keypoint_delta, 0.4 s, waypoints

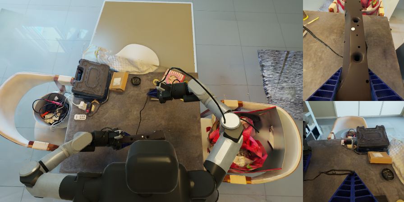R -19 1027 454, -92 39 9, 9 -1 100, 3. L -133 1166 214, 82 56 8, 12 -3 -99, 52. Camera 1312, 0 93 37, 100 0 0

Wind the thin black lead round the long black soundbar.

R497480481500501504499501495 L497524514500495543510492462
